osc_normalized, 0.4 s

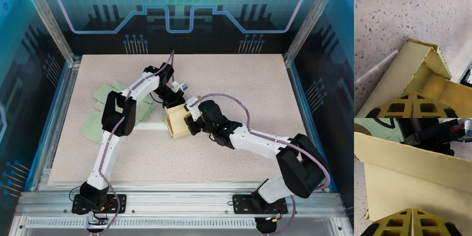R 316 -34 118, 60 53 -60, 66 -75 0, 0. L 394 -20 50, -27 -67 -69, -23 -65 72, 0. Camera -167 7 946, 50 0 -86, 0 -100 0

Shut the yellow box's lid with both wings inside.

[0.000, 0.000, 0.000, 0.000, 0.000, 0.000, 1.00, 0.009, 0.007, 0.000, -0.003, -0.005, 0.005, 1.00]
